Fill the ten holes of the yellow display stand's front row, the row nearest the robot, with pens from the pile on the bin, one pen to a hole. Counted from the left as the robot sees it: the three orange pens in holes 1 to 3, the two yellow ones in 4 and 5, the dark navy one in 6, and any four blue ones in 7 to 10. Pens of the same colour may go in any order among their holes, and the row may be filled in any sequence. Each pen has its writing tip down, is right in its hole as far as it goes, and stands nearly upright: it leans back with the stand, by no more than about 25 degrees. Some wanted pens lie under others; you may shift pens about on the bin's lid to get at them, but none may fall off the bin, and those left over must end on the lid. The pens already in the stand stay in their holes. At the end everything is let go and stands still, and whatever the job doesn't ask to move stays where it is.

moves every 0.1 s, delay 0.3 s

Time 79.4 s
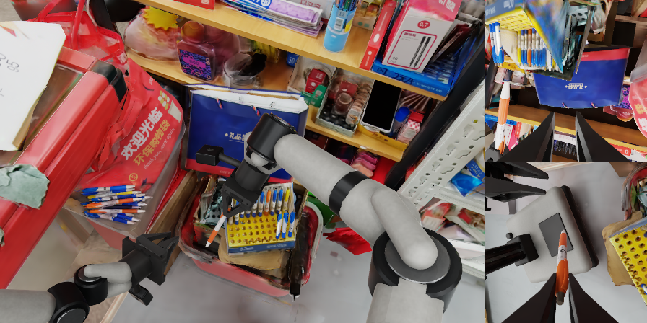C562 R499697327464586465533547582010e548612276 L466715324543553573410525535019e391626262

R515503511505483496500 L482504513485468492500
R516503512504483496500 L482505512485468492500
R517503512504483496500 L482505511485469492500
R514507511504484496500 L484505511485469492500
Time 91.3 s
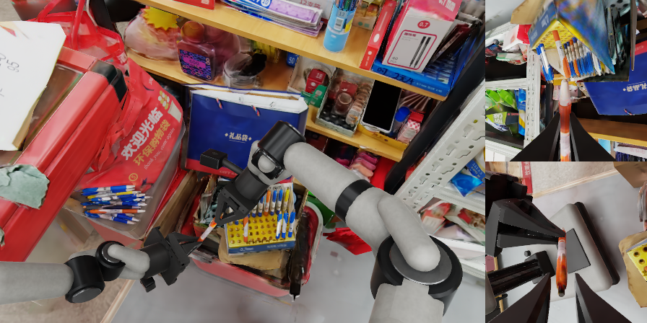C562 R493700324446576465540560569021e551618276 L482715318569555548443499582008e398623268

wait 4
R501502499500500500495
R503503498499500500495
R503502498499500500491
R503501500500500500492
R502500501500500500494
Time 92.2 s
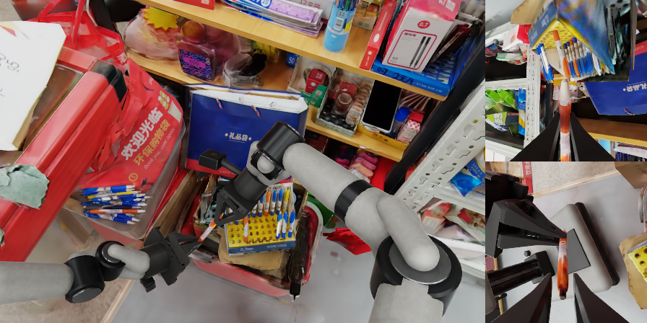C562 R493700323446576464539561569016e551618276 L482715318569554548443499582008e398623268

R501499500500500500495
R502499500500500500495
R502500500500501500495
R500500500500500500505
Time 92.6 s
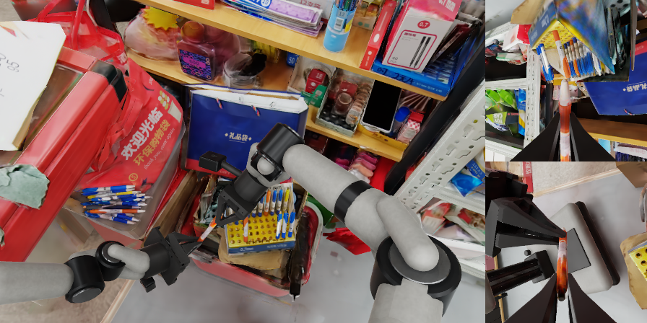C562 R493701323446576464539561569008e551618276 L482715318569555548443499582008e398623268

hold
R500499501 L500500500500499500514
R499499502 L500500500500500500513
R499499502 L492495496500499500510
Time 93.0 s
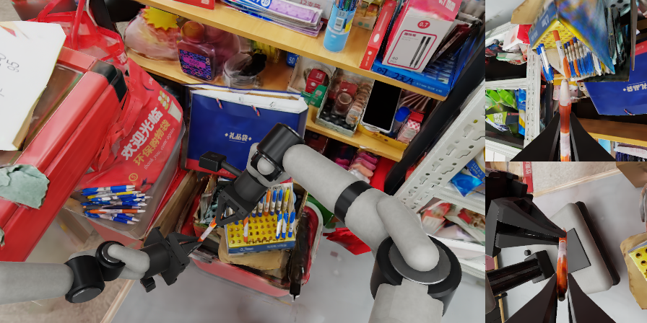C562 R493701323446576464539561569008e551618276 L482715318569554548443499582008e397622268

R500498502 L486490491
R502498503501498499500 L481491497495490499500
R504499505502495499500 L480495506491481498500
R506499507504492498500 L479500513487473497500
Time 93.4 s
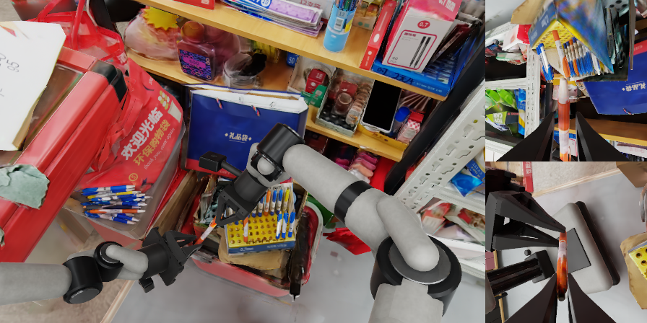C562 R493700323446576464539561569008e551618276 L480713316568555548442500582019e396621266

R507498507504491497500 L478503517485469496500
R509498509505488497500 L478505518484467496500
R510498510505486496500 L478509513482467496500
R511498511506484495500 L479507513482467496500
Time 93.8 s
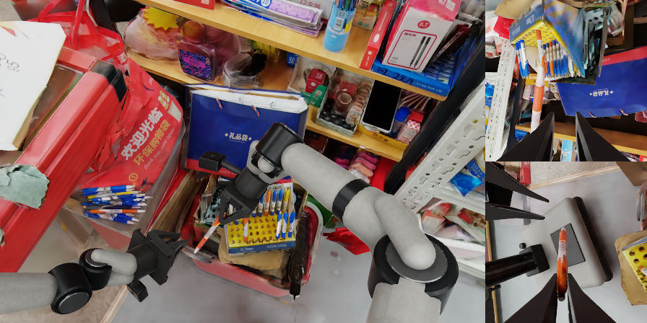C562 R495701325451578462533557575008e550617277 L472711321553559560419514557019e392619262

R511497513507482495500 L479506513483468496500
R512497514507481495500 L480507512483468496500
R514498513507481495500 L479507513483467495500
R514498513507481495500 L480505514483467495500
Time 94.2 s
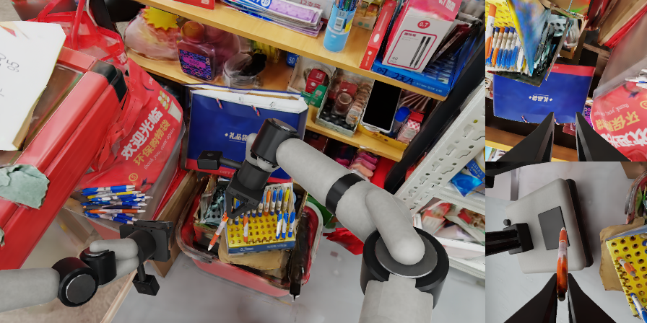C562 R500701328465584459518549585008e547615278 L463713328527572564404528510019e391621261

R515498513507481495500 L481506512483468495500
R513501513507482495500 L481507512483468495500
R510504511506483495500 L481508513483468496500
R504513507505486496500 L480508514483467496500
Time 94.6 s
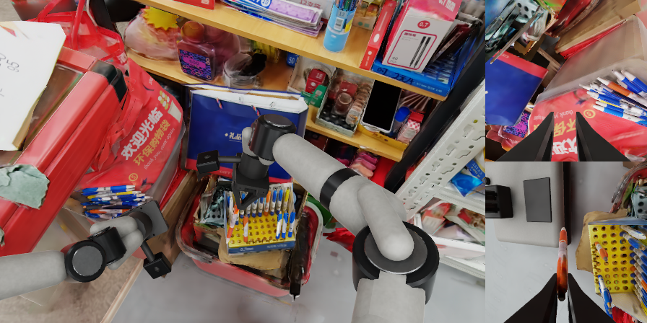C562 R506701334484591461494539592008e544614279 L454714335503586551417531453019e391625264

R499521504504488497500 L482508513483468495500
R496525503504491498500 L484508511484471495500
R495527500503493498500 L485508510485472496500
R495520502502495498500 L489509508487478497500
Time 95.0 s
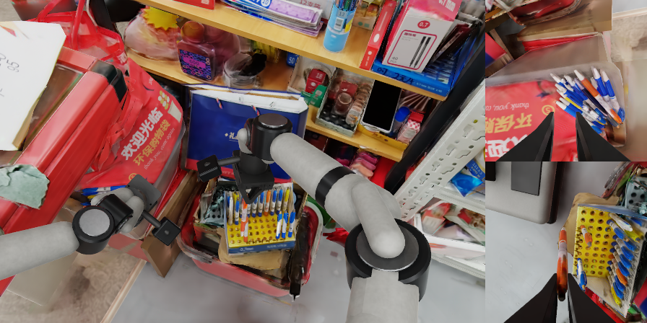C562 R508704337495593465479533592008e542615280 L446715341491594532445523420019e393628267

R495516503502496499500 L493510507490483497500
R495511506 L494513507491485497500
R496509507 L493515507491484497500
R497507507 L495513506492487498500
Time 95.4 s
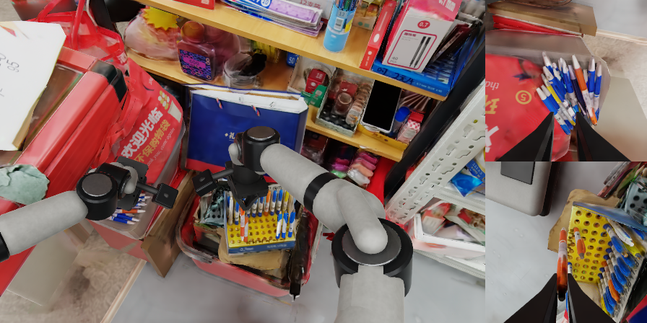C562 R506713337501594467472532590008e540619281 L440717346488598514475510404019e398633272

R497505507 L498511503493491498500
R497502505 L501507500496495498500
R498500503 L502504498498498499500
R498499503 L501503497
